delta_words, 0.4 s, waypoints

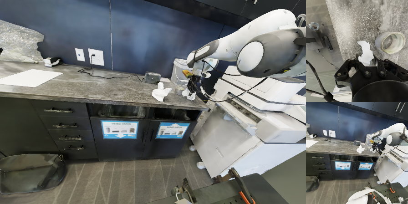R 373 323 738, 0 100 2, 0 -2 100, 56. Camera 380, 10 53 84, 98 -18 0

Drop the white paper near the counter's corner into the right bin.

R down 3 away 7 tipaway 1 ccw 1 tipleft 1 close 56
